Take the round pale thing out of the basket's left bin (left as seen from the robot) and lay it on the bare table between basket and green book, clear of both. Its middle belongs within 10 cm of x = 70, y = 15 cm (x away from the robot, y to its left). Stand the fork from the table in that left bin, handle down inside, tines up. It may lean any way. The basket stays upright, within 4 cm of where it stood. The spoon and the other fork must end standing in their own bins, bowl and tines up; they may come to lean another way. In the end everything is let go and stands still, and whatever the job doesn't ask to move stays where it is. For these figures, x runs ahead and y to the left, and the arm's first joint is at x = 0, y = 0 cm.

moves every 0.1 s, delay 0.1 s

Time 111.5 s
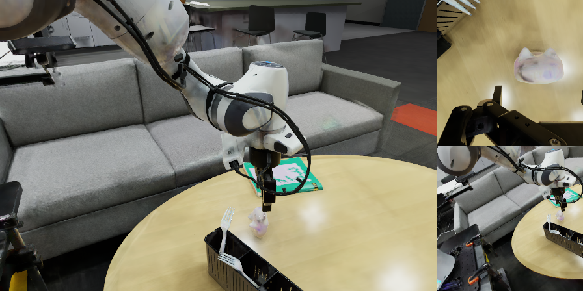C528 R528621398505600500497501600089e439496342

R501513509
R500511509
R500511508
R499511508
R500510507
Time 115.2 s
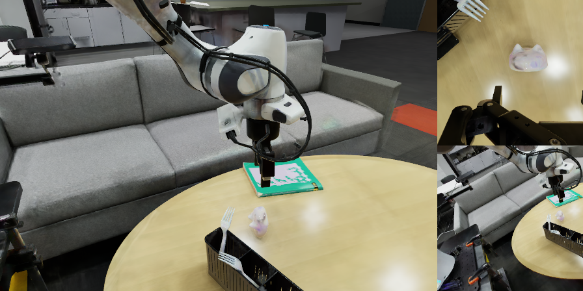C528 R524600398505600500495500600089e434478341

R483479490
R492493494
R498502498
R502505501
R504503502
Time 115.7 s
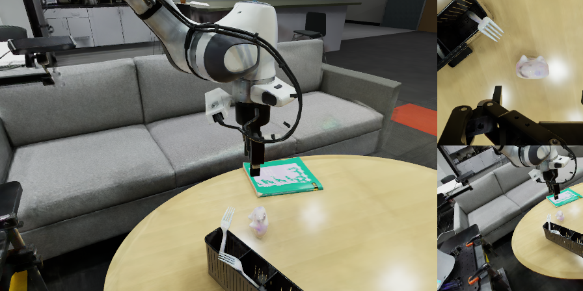C528 R519594395504600500494501600089e431468338

R504501502
R504500503
R503501502
R503501502
R503501502
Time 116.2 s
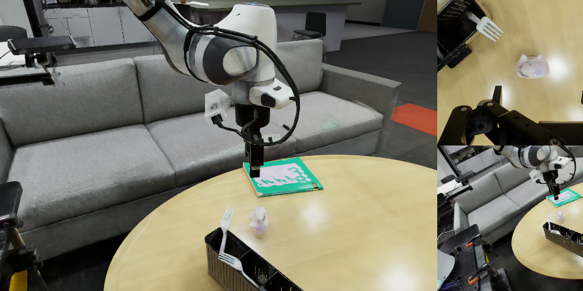C528 R519594395505600500496500600089e431468338

R503501502
R503501502
R502501502
R502501501
hold
hold
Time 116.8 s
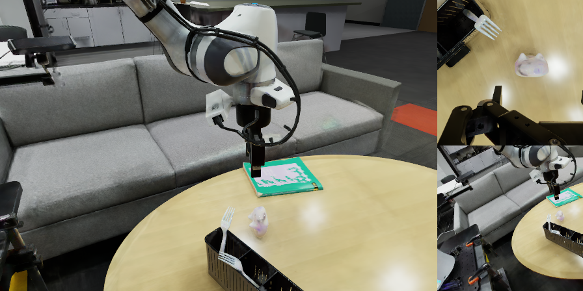C528 R520595396505600500496500600089e431469339

hold
hold
R499499499
R498499499
R498499499
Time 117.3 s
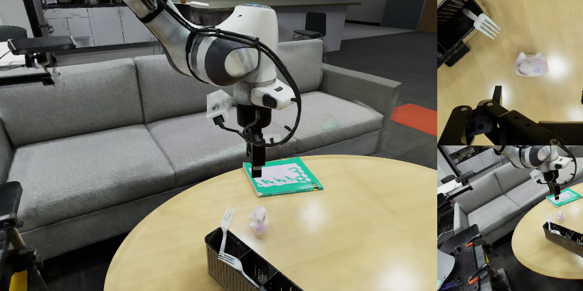C528 R520595396505600500496500600089e431469339

R498499499
R498499499
R498499499
hold
hold
